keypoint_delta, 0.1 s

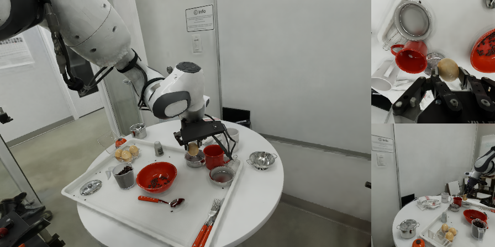R -28 430 669, -6 95 31, -96 3 -27, 40. Camera 583, -6 44 90, 99 13 0

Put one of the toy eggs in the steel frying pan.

R569501462448492514523489533
